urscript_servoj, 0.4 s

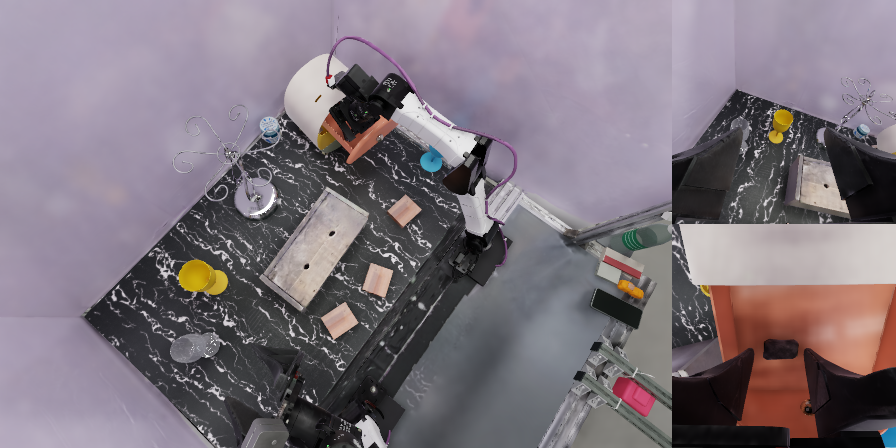R joints 2 125 134 -71 5 11, 489 -296 202, 46 -9 -88, -18 -98 0, 57. L joints -13 51 84 -32 -26 -14, 265 311 479, 98 22 2, 21 -94 26, 91. Camera 207 161 1056, 16 -23 -96, -79 -62 1
servoj([0.0369, 2.1848, 2.3315, -1.2370, 0.0923, 0.1983]) # right
rq_move(96) # right
servoj([-0.2257, 0.8880, 1.4603, -0.5500, -0.4514, -0.2509]) # left
rq_move(0) # left

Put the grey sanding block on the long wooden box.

servoj([0.0326, 2.1753, 2.3205, -1.2363, 0.0805, 0.1907]) # right
